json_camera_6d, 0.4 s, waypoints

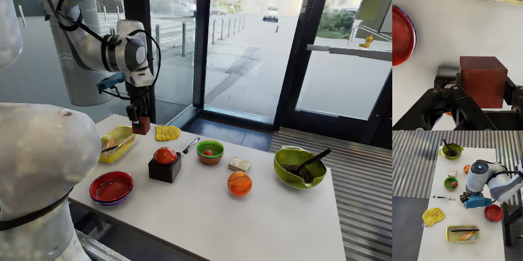R -208 -30 827, -4 85 52, 21 -50 84, 49. Camera 599, 3 -86 -50
{"arm": {"position": [-0.208, -0.030, 0.827], "rotation": [-0.977, -0.145, 0.158, 0.211, -0.504, 0.838], "gripper": 0.049}}

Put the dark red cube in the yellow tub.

{"arm": {"position": [-0.335, -0.058, 0.980], "rotation": [-0.959, -0.171, 0.227, 0.282, -0.469, 0.837], "gripper": 0.009}}
